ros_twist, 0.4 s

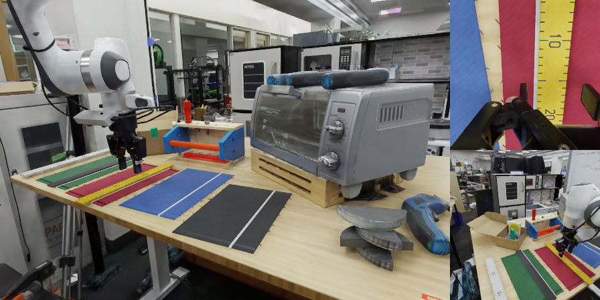R 486 241 43, 0 0 -100, 4 100 0, 58. Camera -16 -410 305, 81 52 -28, 53 -85 -5

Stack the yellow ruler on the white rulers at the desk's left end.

twist: {linear: {x: 0.000, y: 0.003, z: -0.036}, angular: {x: 0.00, y: 0.00, z: 0.00}}
gripper: {position: 0.058}
